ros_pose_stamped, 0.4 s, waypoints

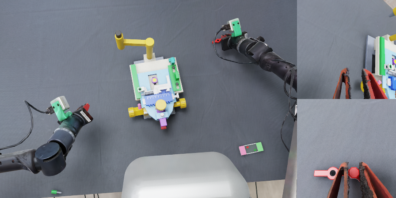R 677 -335 33, 70 18 -69, 23 -97 -3, 11. L 386 236 197, 71 -25 -66, 18 -84 51, 19. Camera 169 47 1035, 26 -3 -97, -10 -99 0
right_pose: {position: {x: 0.6767, y: -0.3352, z: 0.0327}, orientation: {x: -0.915, y: -0.102, z: -0.387, w: 0.058}}
right_gripper: {position: 0.0111}
left_pose: {position: {x: 0.3862, y: 0.2365, z: 0.1970}, orientation: {x: 0.891, y: 0.186, z: 0.356, w: 0.214}}
left_gripper: {position: 0.0188}

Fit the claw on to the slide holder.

right_pose: {position: {x: 0.6794, y: -0.3352, z: 0.0611}, orientation: {x: -0.913, y: -0.104, z: -0.390, w: 0.057}}
right_gripper: {position: 0.0000}
left_pose: {position: {x: 0.3862, y: 0.2364, z: 0.1973}, orientation: {x: 0.890, y: 0.186, z: 0.357, w: 0.214}}
left_gripper: {position: 0.0177}
